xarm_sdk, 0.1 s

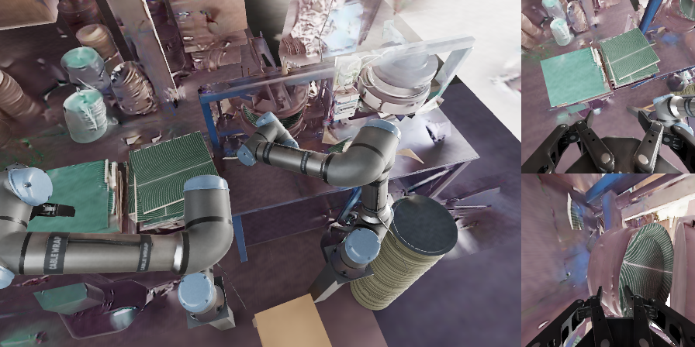R 618 -169 200, 78 -11 -61, 61 -9 79, 48. L 247 608 515, 30 -10 -95, -30 -95 0, 88. Camera -231 138 1261, 52 -13 -85, -26 -97 0
right.set_servo_cartesian([618.1, -168.9, 199.5, 127.8, 0.0, 81.7])
right.set_gripper_position(468)
left.set_servo_cartesian([247.3, 608.3, 515.0, 179.8, -18.4, -17.3])
left.set_gripper_position(850)

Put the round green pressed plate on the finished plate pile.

right.set_servo_cartesian([624.4, -168.9, 219.9, 127.7, -0.1, 81.7])
right.set_gripper_position(69)
left.set_servo_cartesian([247.4, 608.2, 515.0, 179.9, -18.4, -17.2])
left.set_gripper_position(849)
